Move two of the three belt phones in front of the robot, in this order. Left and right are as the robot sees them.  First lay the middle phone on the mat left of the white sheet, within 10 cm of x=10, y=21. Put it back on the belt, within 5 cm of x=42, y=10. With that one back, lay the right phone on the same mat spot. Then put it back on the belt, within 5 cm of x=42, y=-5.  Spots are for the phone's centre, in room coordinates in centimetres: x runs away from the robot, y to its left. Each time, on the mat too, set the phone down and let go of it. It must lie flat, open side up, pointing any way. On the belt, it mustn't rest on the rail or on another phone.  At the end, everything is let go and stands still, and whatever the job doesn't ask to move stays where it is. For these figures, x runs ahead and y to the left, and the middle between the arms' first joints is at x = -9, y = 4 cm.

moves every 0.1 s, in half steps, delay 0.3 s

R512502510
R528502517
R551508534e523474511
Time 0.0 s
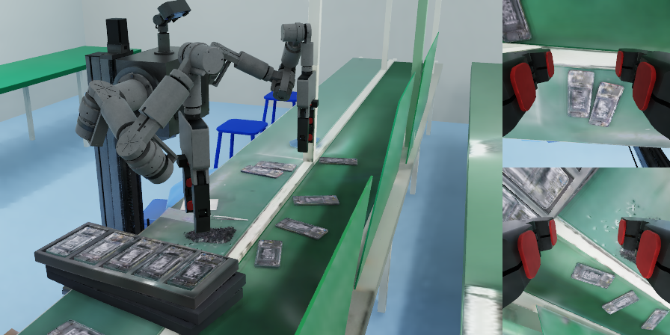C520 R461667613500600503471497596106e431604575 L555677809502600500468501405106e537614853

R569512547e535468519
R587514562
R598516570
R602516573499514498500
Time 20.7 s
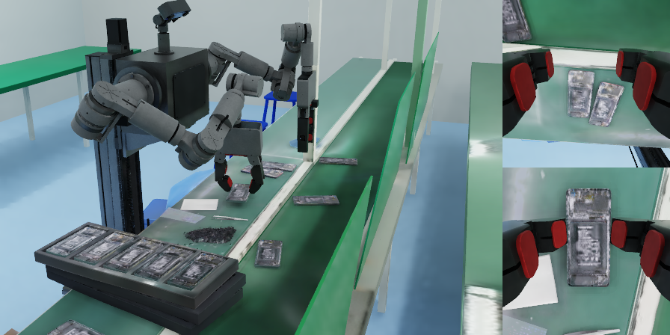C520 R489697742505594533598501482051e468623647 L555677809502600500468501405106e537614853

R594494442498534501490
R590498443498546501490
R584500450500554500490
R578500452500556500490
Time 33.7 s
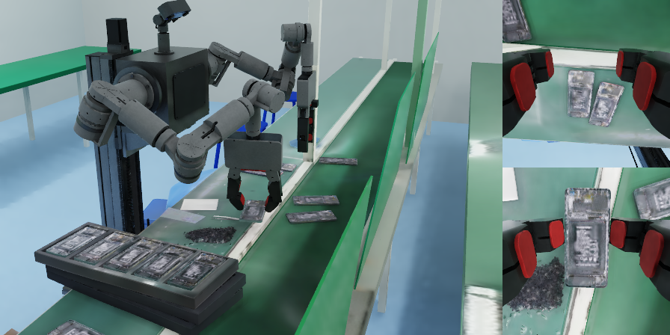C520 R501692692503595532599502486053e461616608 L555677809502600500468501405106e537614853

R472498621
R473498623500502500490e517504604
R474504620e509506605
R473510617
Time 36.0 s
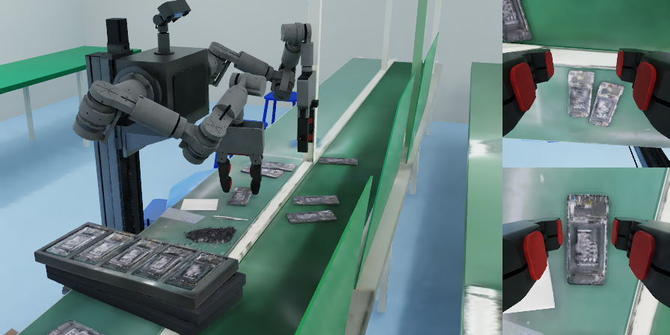C520 R490698746504595532599501484101e470616648 L555677809502600500468501405106e537614853

hold
hold
hold
R499508498500502500500
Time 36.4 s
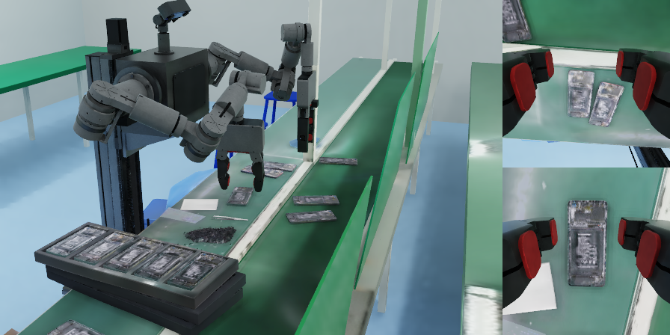C520 R490697747504594533599501483106e470614648 L555677809502600500468501405106e537614853

R498518494
R498520494500504500500
R498518494e491536505
R498512494e491532505
R499508492
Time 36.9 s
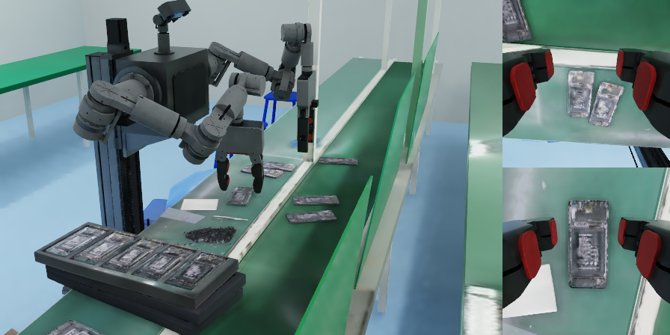C520 R490698747505594533598501482106e470616648 L555677809502600500468501405106e537614853

R497506492
R498506490
R498506488e491528503
R498506488e489534504
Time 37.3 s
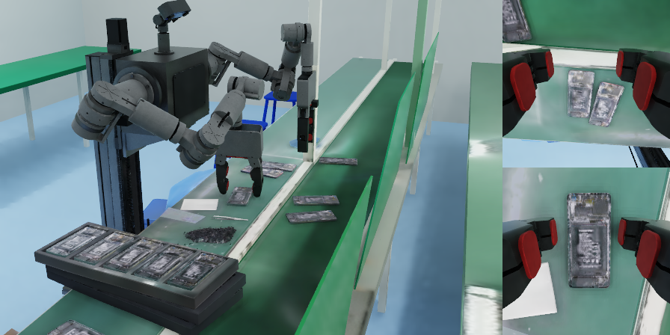C520 R489701746505594533598501482106e468622648 L555677809502600500468501405106e537614853

R497508492500500500460
R499508496500500500460
R498506494498502501460
R499502496498500501460
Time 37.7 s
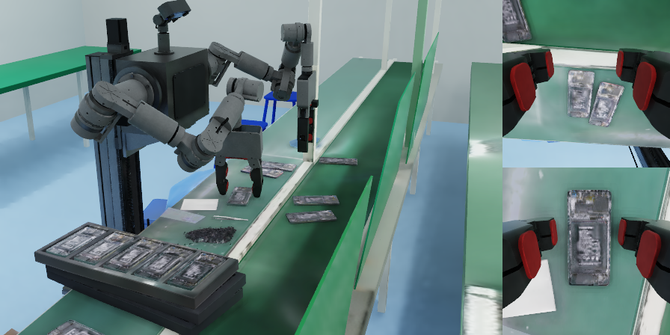C520 R489701744505594534598501482088e467626648 L555677809502600500468501405106e537614853

R500500500500500500460
R500500500500500500460
R501502497500500500460
R499502498500500500460
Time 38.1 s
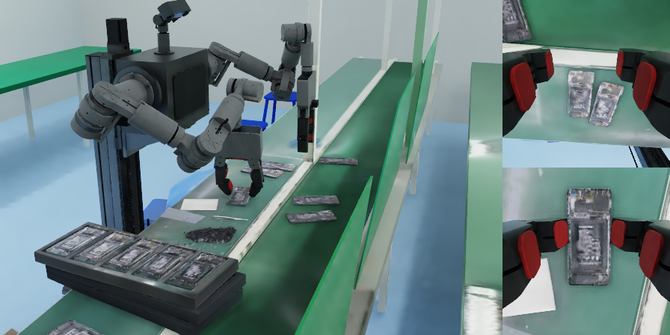C520 R489702744505594533598501482052e467626647 L555677809502600500468501405106e537614853

R500500500500500500460
hold
R499494498500500500514
R499490498500500500513
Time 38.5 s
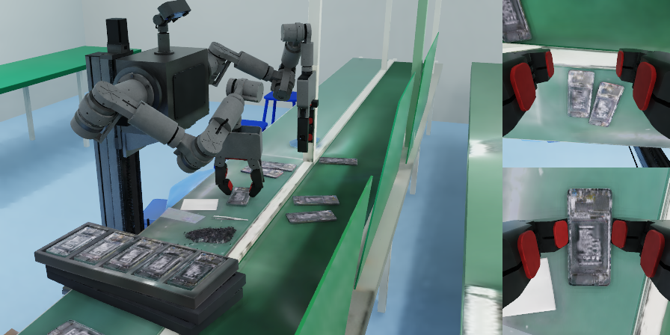C520 R488702744505594533598501483051e467626647 L555677809502600500468501405106e537614853

R500486500498500501539
R500482500500500500539
R500482504500500500533
R502484506500502500527
R503486508500500500509
R502488510
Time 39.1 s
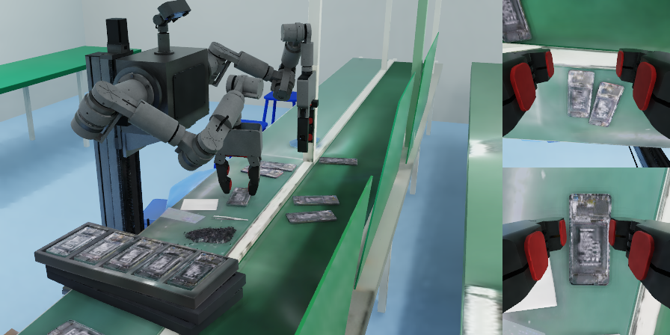C520 R489699743505594533599501483090e468624648 L555677809502600500468501405106e537614853

R500494506
hold
hold
hold
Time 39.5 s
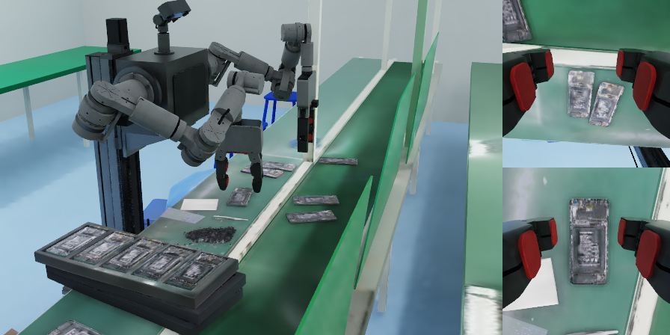C520 R489696745505594533598501483106e469619648 L555677809502600500468501405106e537614853

R501510497498502501500
R503520497
R503522497
R502518499
R502512495
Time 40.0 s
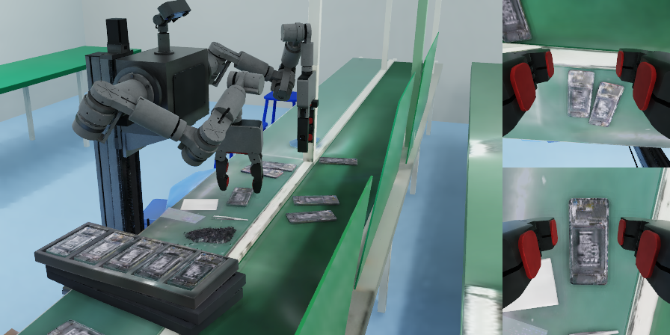C520 R489697745505594532598501482106e469619648 L555677809502600500468501405106e537614853

R500508494
R499506492e493524509
R498506490e491528510
R497508486
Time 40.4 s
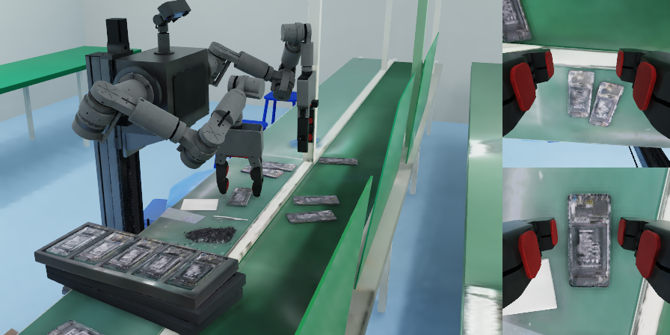C520 R489700744505595532598502482106e469621647 L555677809502600500468501405106e537614853

R498506488
R499506492498502501460
R499508496498502501460e492518514
R499506498498500501460e490522514
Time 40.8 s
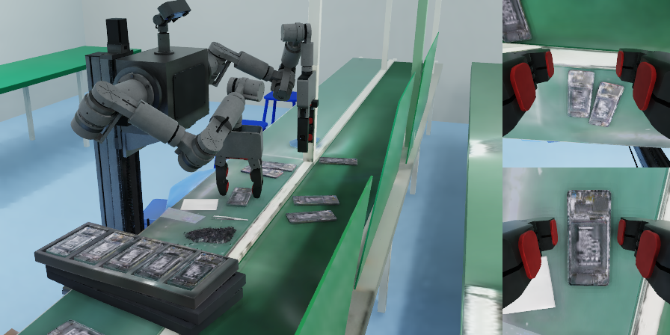C520 R489701743505594533598501483106e467625647 L555677809502600500468501405106e537614853

R499504498500500500460
R500502500500500500460
R500502500500500500460
R500500500500500500460
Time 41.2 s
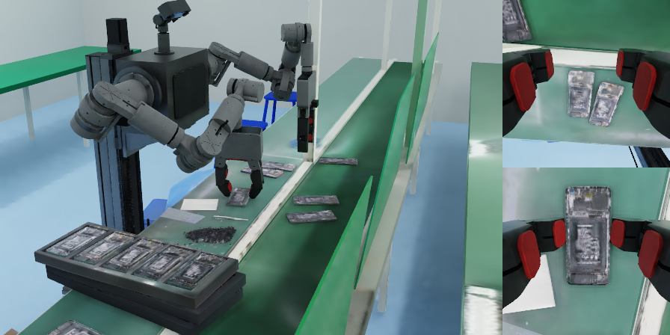C520 R489702742505595532598501482057e466627648 L555677809502600500468501405106e537614853

R501500497500500500460
R500500500500500500460
hold
R500486500
R501472497
R514456480
R527446462500502500490
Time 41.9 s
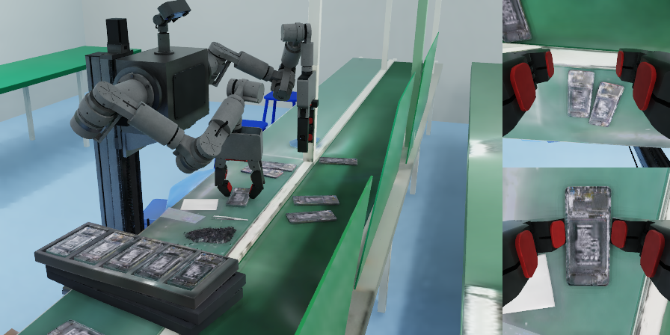C520 R489702741505595532598501482053e466627648 L555677809502600500468501405106e537614853

R548462433499510498490
R561482411500516500490
R568494402500524500490
R568498402500530500490
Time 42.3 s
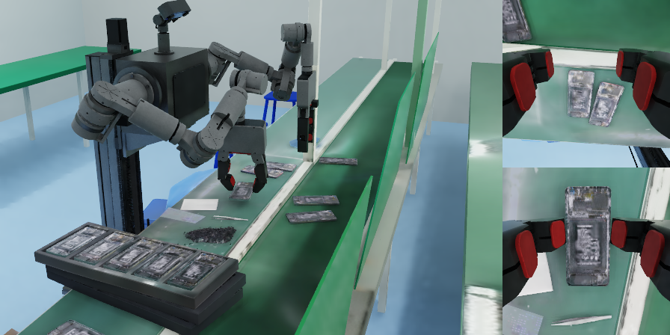C520 R493694736506595532598501480053e468622645 L555677809502600500468501405106e537614853

R568500402500534500490
R568500402500534500490
R568500402500534500490
R568500402500534500490
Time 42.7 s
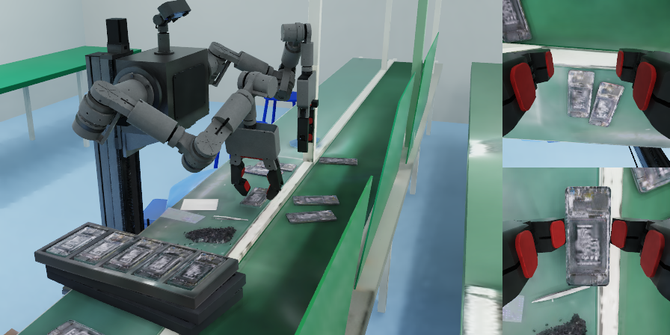C520 R506693716511595530593501462053e467622632 L555677809502600500468501405106e537614853

R570500402500534500490
R570498402500534500490
R568500402500532500490
R569504404499528498490
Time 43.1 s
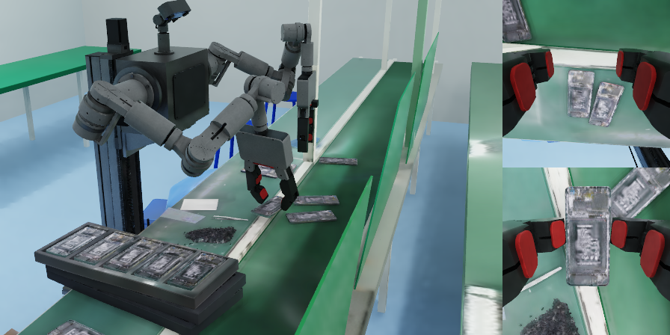C520 R520693696518595526581501441053e465621621 L555677809502600500468501405106e537614853

R559526418499520498490
R549546431500512500490
R526554461
R510552486
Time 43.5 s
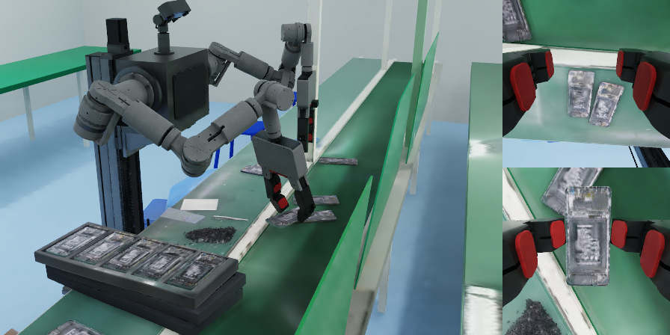C520 R535694676523595521566501425053e462620614 L555677809502600500468501405106e537614853

R502534495
R502516499
R502508499
R500508500
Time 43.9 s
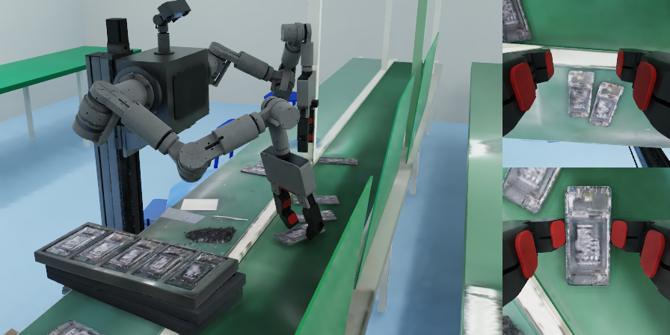C520 R540704669524595520563501422053e460623612 L555677809502600500468501405106e537614853

R500504500
hold
hold
hold
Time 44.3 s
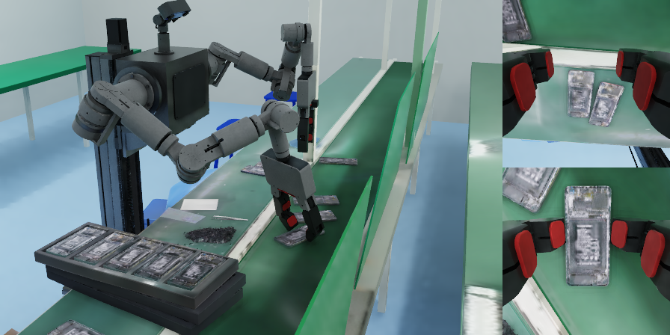C520 R540705669524595521563501422051e460624612 L555677809502600500468501405106e537614853

R501494502500500500514
R501488502500500500512
R500486500500500500539
R502484499500500500539
R500484500500500500533
R501482502500500500527
R500486500500500500509
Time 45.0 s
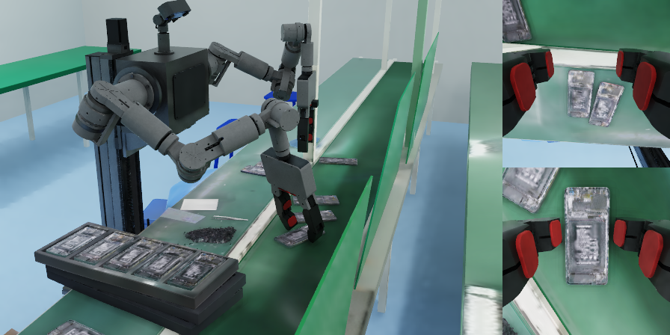C520 R540704668524595520563500423079e460623612 L555677809502600500468501405106e537614853

R500488500
R500470500
R500450500
R489422493
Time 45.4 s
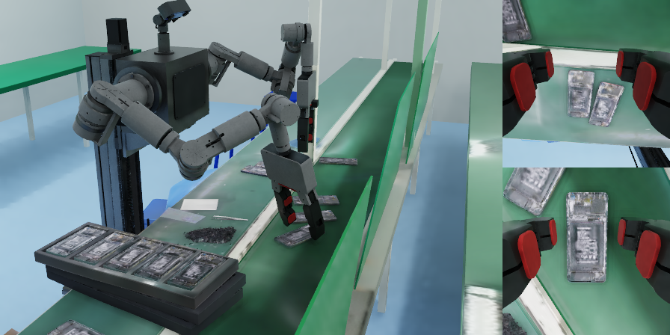C520 R540701669524595520563500423106e461621612 L555677809502600500468501405106e537614853

R476406487
R455426472
R437454461
R444482465
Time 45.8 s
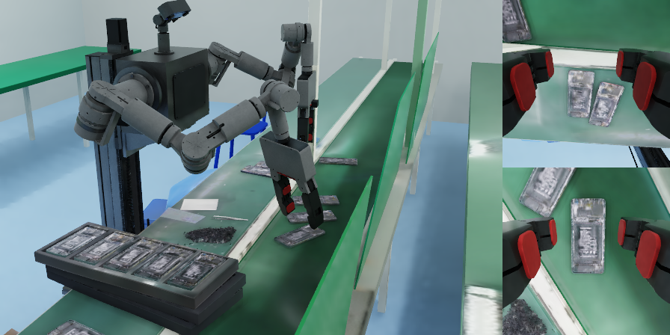C520 R539689668524595520563500423106e462616611 L555677809502600500468501405106e537614853

R461498474
R481500488
R494500496
hold
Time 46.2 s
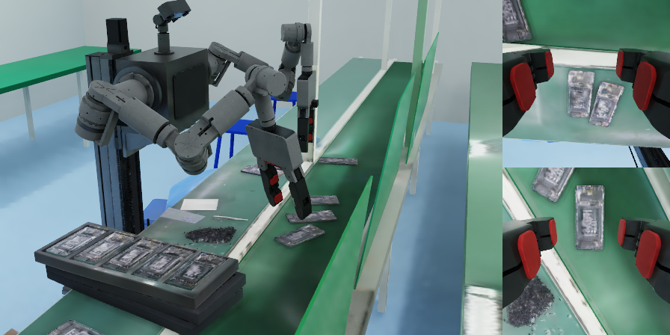C520 R528680661524595520563500423106e459614604 L555677809502600500468501405106e537614853

hold
hold
hold
hold
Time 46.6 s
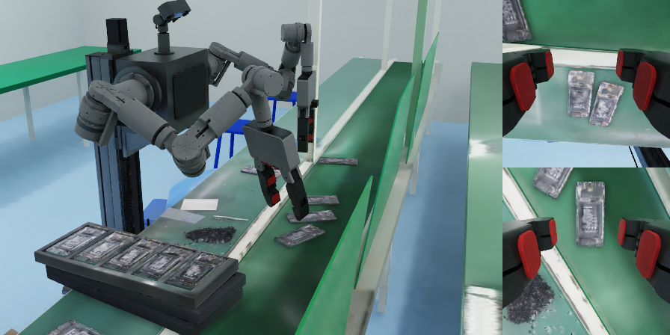C520 R527680660524595520563500423106e458615603 L555677809502600500468501405106e537614853

hold
hold
hold
hold
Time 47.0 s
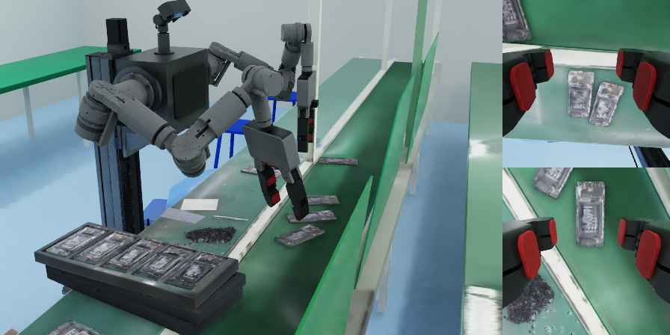C520 R527680660524595520563500423106e458615603 L555677809502600500468501405106e537614853

hold
hold
hold
hold
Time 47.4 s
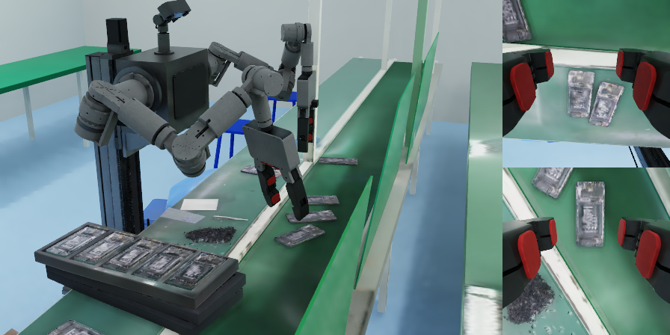C520 R527680660524595520563500423106e458615603 L555677809502600500468501405106e537614853

done
